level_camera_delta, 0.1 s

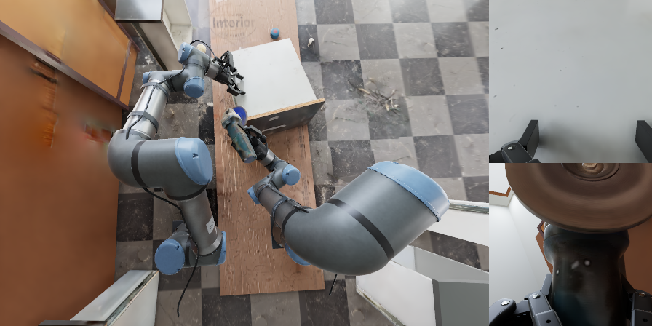R -27 628 213, -72 -44 53, -68 57 -45, 57. L 15 755 486, 77 64 -1, 10 -13 -99, 87. Camera 975, 2 99 12, 100 -2 0

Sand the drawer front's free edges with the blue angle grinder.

R509499501497502513459 L499504498499500500499
